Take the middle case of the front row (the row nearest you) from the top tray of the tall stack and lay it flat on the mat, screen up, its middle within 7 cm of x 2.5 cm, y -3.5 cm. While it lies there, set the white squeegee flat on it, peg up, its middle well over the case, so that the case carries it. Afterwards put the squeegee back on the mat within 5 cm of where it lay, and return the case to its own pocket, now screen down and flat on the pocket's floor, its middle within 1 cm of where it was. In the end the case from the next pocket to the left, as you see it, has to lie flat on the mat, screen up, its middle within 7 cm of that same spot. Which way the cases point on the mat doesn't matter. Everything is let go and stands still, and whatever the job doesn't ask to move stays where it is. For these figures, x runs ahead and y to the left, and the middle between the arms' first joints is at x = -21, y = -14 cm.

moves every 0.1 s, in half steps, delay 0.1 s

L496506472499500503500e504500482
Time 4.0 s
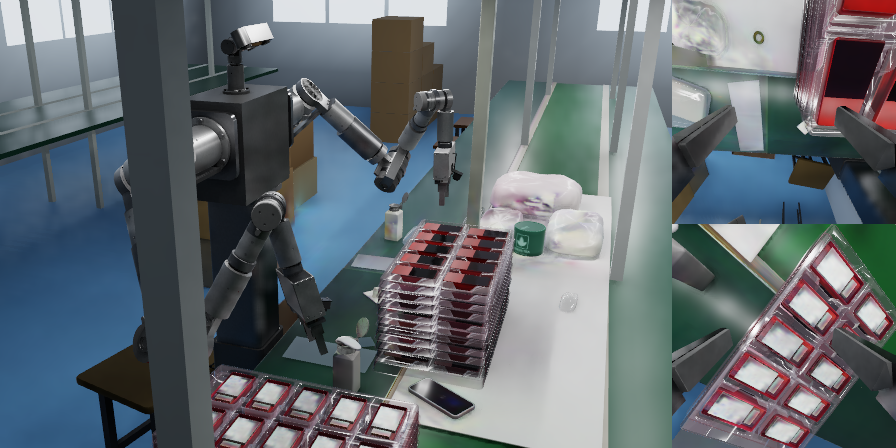C520 R490689569528595490531481407080e427680559 L582672762503600499471499404080e551652807

R501496497 L484520397498502505500e510504433
R501496497 L463530318497504510500e514500374
L437530270499508509500e509490337
L418520264501510502500e498478326
L417508301503510497500e489472348
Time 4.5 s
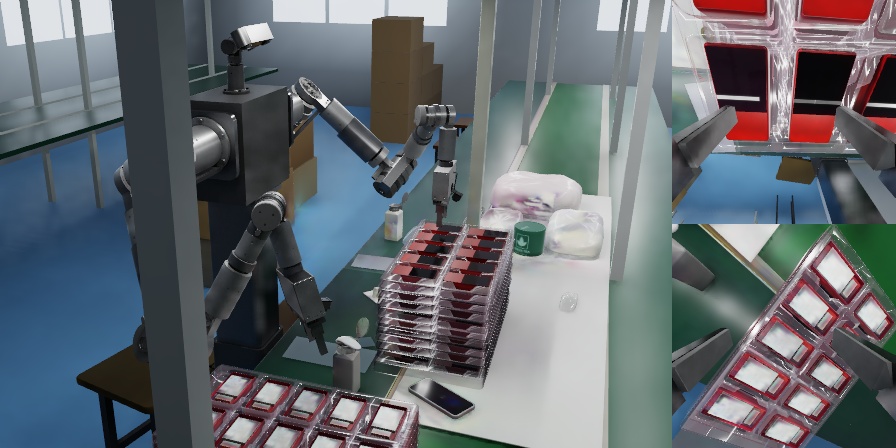C520 R490689569528595490531481407080e427680559 L574679724498600499470498405080e553650785

L438498371501508496500e487478400
L471496444e493492458
L491498488
hold
hold
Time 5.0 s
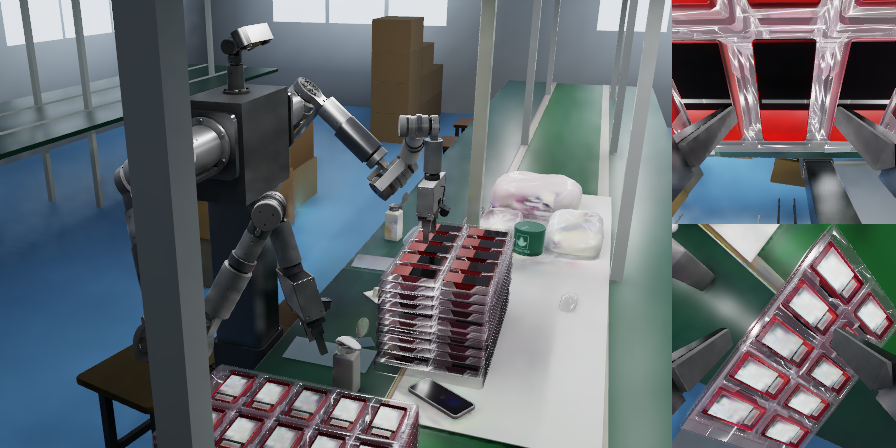C520 R490689569528595490531481407080e427680559 L564679701500600500465500406080e551646766

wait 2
L500512500
L501524502
L499528504
L499518503
L501518502
L500526500
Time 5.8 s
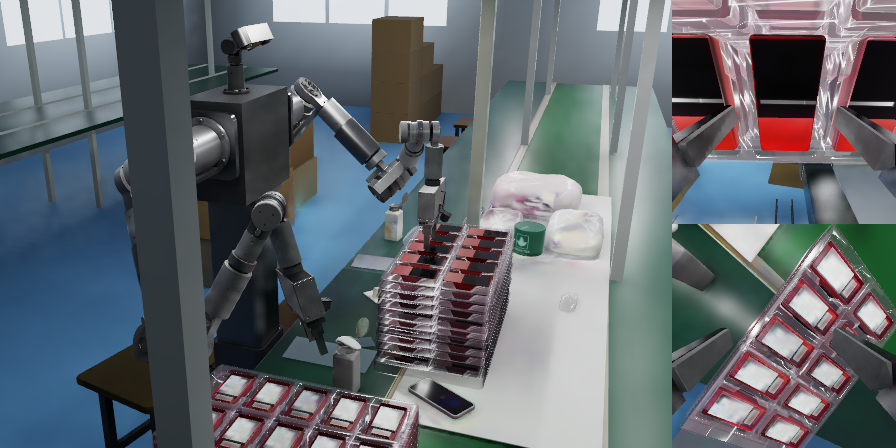C520 R490689569528595490531481407080e427680559 L564683701500600499466500406080e550649767

L499530503
L499526503
L499520503501498502491
L498518501501498502491
L500510500500500500460
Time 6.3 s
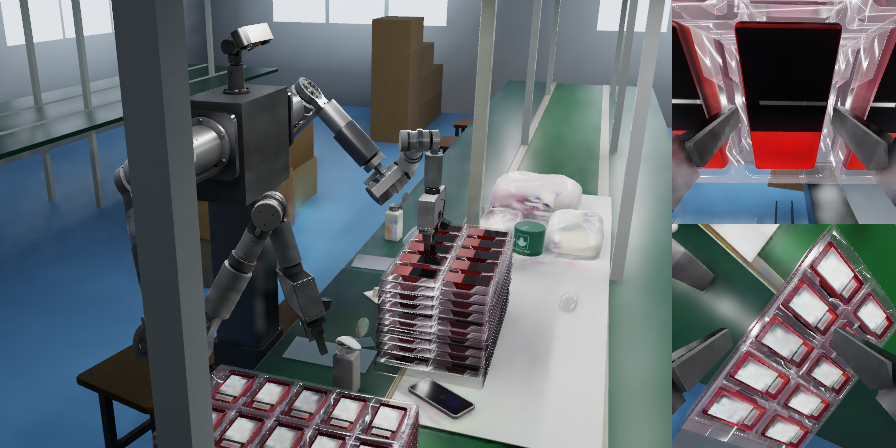C520 R490689569528595490531481407080e427680559 L564689701500600499466499406073e549651769

L498504501500500500460
L498500501500500500460e494508494
L500500500500500500460e494508494
L497490497500500500460
L497478499
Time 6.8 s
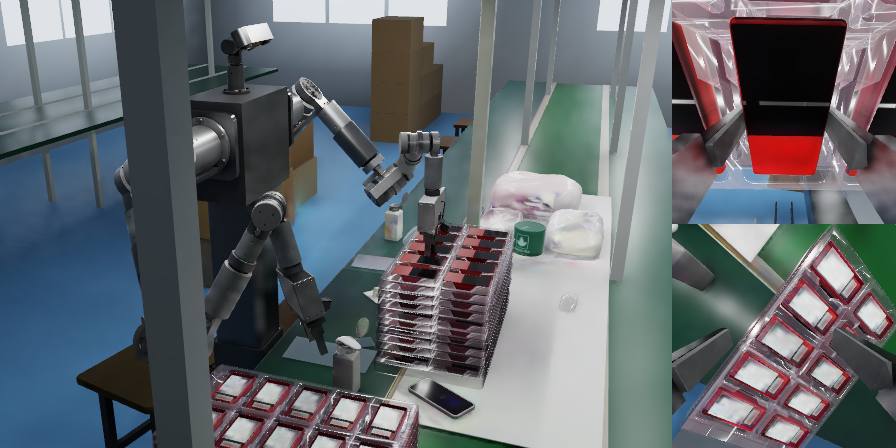C520 R490689569528595490531481407080e427680559 L565690702500600500466500406058e549652768

L499466498
L502460499
L490472497498502501490
L478486497
L472492500500504500490
